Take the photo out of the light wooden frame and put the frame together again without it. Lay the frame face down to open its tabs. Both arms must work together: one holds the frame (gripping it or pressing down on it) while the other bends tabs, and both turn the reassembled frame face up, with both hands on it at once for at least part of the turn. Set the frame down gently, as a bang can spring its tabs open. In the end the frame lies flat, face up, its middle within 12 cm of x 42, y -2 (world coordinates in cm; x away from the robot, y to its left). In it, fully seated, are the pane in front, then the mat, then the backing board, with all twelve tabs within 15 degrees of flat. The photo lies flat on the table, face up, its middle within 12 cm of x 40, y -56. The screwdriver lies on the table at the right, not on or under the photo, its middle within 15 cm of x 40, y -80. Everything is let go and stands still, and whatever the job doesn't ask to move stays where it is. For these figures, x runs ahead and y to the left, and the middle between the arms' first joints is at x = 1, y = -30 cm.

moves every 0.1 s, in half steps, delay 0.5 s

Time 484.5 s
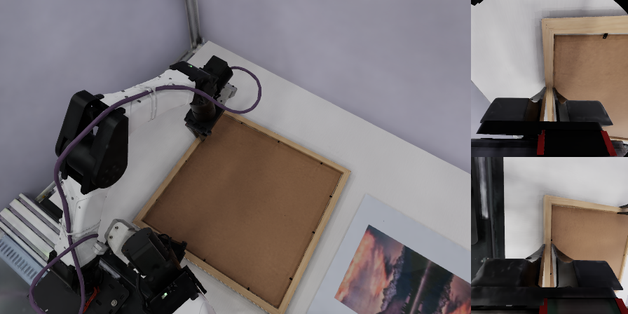C563 R457677287459573555548467581016 L475685359502598519585509448016

L489548472484500506490
R510528492493502494500 L491548473483500508490
R521556485485502486500 L491548473483500508490
R521556485485502486500 L491548473484500506490
R526570480482502483500 L489548472484500506490
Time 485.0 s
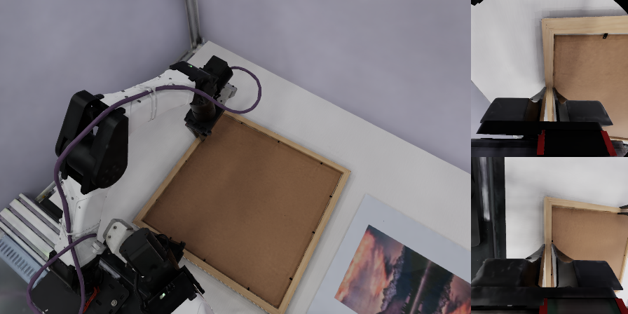C563 R457678287460574554549467581016 L475685359502598519585509448016

R534582476478504482500 L491548473483500508490
R534584474478504482500 L491548473484500506490
R552576491485508479500 L491548473484500506490
R571568507490512476500 L489548472483500508490
R581564516492516475500 L491548473483500508490
R588558526497518474500 L491548473484500506490
R596556535502520471500 L489548472484500506490
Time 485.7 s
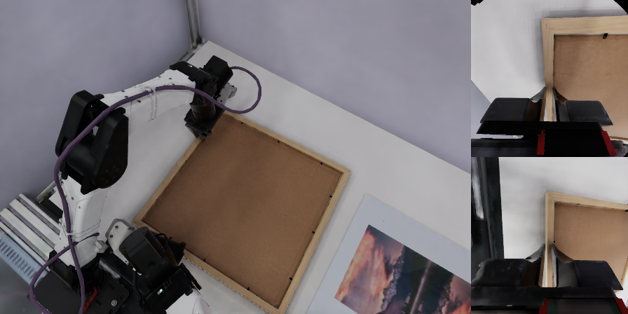C563 R457681288463575554549467580016 L475685359502598519585509448016

R604552543507524469500 L489548472484500506490
R604552543507524469500 L491548473483500508490
R605554541504524470500 L491548473483500508490
R583564521494516476500 L491548473484500506490
R563572498482510483500 L489548472484500506490
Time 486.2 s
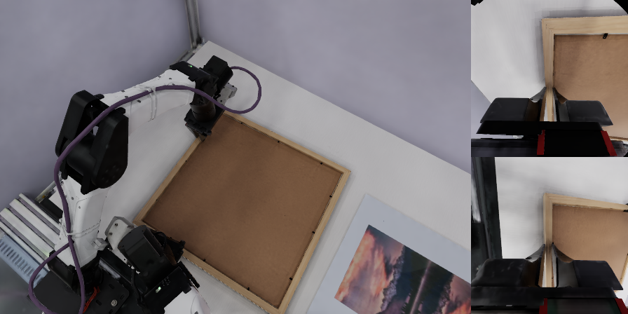C563 R457681289463576554549467580016 L475685359502598519585509448016

R561574496479508484500 L491548473484500506490
R558574493474508489505 L491548473483500508490
R553576488467506493505 L491548473483500508490
R550576485461506498500 L491548473483500508490
R543568479460504502500 L489548472484500506490
R532566465453502506500 L489548472484500506490
R523568454445500510500 L489548472483500508490
R520572451443500511500 L491548473483500508490
R514574448443498511500 L491548473483500508490
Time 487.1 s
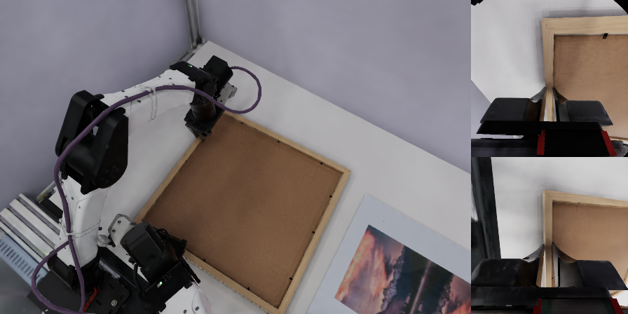C563 R458683289463579549550473582021 L475685359502598519585509448016

R499568458454498508500 L489548472484500506490
R486564469461496506500 L489548472483500508490
R471552484474494505500 L489548472483500508490
R459542499483494508500 L491548473484500506490
R472516505498494514511 L489548472484500506490
